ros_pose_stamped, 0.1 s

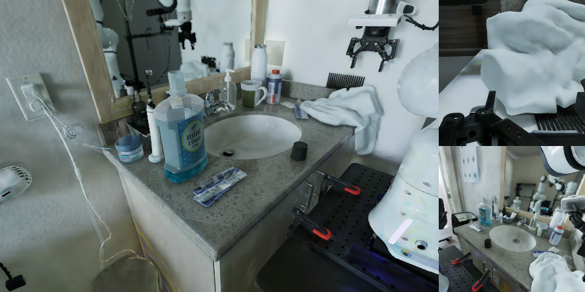R 259 -439 189, 0 0 -100, 100 -9 0, 88. Camera 52 532 371, 61 -62 -50, -72 -69 -3
pose: {position: {x: 0.2592, y: -0.4390, z: 0.1885}, orientation: {x: 0.737, y: 0.676, z: -0.002, w: 0.001}}
gripper: {position: 0.0876}

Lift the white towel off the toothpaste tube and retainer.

pose: {position: {x: 0.2570, y: -0.4376, z: 0.1469}, orientation: {x: 0.737, y: 0.676, z: -0.001, w: 0.000}}
